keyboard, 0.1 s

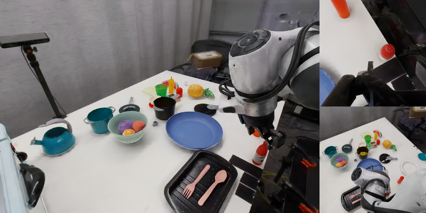R 316 363 370, 44 88 16, 34 0 -94, 67. Camera 496, -1 53 85, 100 2 0

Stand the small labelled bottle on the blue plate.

> d7 f15 w2 x1
